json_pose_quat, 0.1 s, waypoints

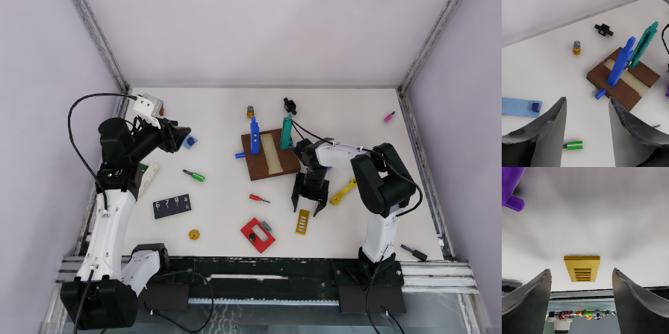R 204 -138 19, -24 7 -97, -24 -97 -1, 58. L 318 229 318, 82 -56 -14, -54 -83 12, 38. Camera -185 27 990, 49 1 -87, 1 -100 -1
{"right": {"position": [0.204, -0.138, 0.019], "rotation": [0.018, -0.985, 0.119, 0.123], "gripper": 0.058}, "left": {"position": [0.318, 0.229, 0.318], "rotation": [0.229, 0.733, -0.179, 0.615], "gripper": 0.038}}

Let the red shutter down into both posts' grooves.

{"right": {"position": [0.203, -0.139, 0.012], "rotation": [0.017, -0.984, 0.119, 0.129]}, "left": {"rotation": [0.229, 0.732, -0.176, 0.617]}}
